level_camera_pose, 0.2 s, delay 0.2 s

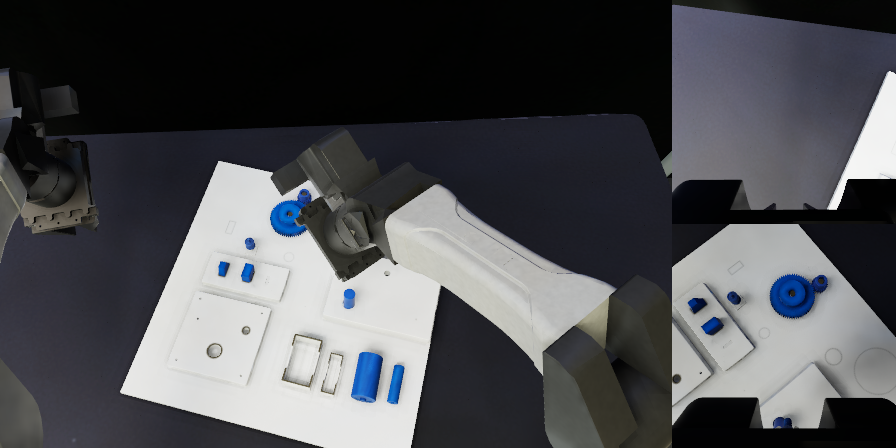R 16 725 345, -25 91 34, 80 0 60, 10. L -321 684 382, -8 91 41, 98 0 20, 24. Camera 820, 0 87 49, 100 0 0
R504681336475591534580500560010 L420671345492591541598500520024

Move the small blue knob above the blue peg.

R474685324466591526560500580000
